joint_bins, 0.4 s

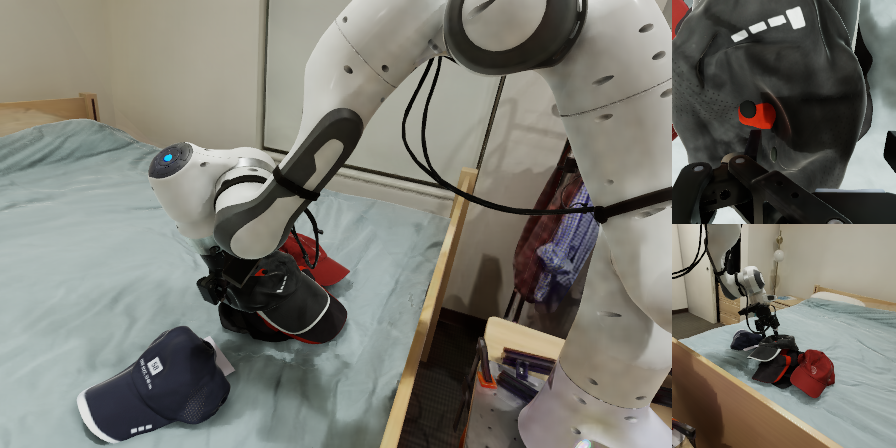R joints 3 34 4 -107 -42 130 41, 623 -15 113, 3 -48 -88, 4 88 -48, 88. Camera 193 529 578, 36 -84 -42, -90 -43 10

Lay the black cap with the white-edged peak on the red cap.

128 128 128 128 128 128 128 255
